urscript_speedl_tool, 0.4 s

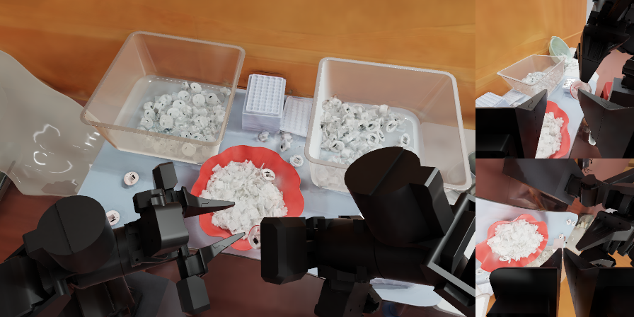R 46 398 103, -69 69 24, -73 -65 -23, 1. L -11 397 127, 92 21 33, 31 12 -94, 40. Camera 636, 0 87 49, 100 1 0

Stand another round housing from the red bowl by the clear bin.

speedl(in_tool([0.000, 0.000, 0.000, 0.00, 0.00, 0.00]), a=5) # right
rq_move(254) # right
speedl(in_tool([-0.007, 0.047, 0.012, -0.23, 0.06, 0.13]), a=5) # left
rq_move(135) # left
